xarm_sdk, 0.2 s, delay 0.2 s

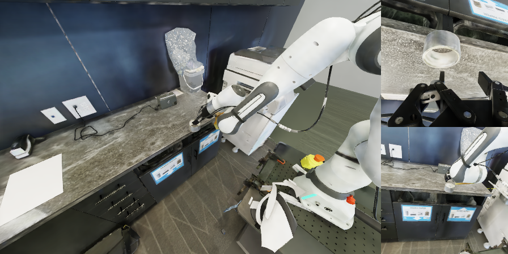R 648 154 119, 58 13 -81, -22 98 0, 60. Camera 236 571 637, 53 -47 -70, -66 -75 0
arm.set_servo_cartesian([648.3, 154.1, 118.8, 179.8, 36.4, -167.6])
arm.set_gripper_position(582)

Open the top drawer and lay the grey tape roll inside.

arm.set_servo_cartesian([680.5, 160.9, 77.0, 179.6, 36.5, -167.8])
arm.set_gripper_position(581)
